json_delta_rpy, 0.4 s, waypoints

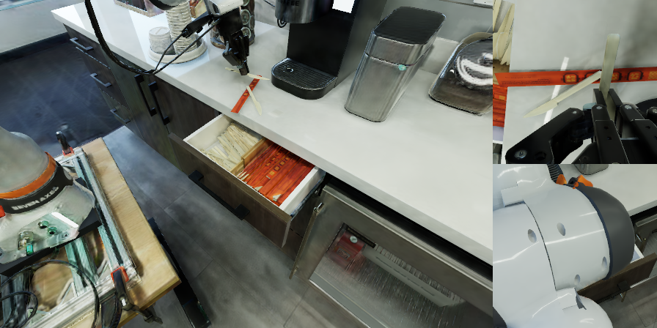R 605 46 67, 14 -28 -95, 88 48 -2, 9. Camera 190 -531 451, 38 53 -76, 80 -60 -2

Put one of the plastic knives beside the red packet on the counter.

{"arm": {"position": {"x": -16.4, "y": 49.2, "z": -0.1}, "rotation": {"roll": -0.8, "pitch": -1.5, "yaw": 30.3}, "grip": 0.00}}
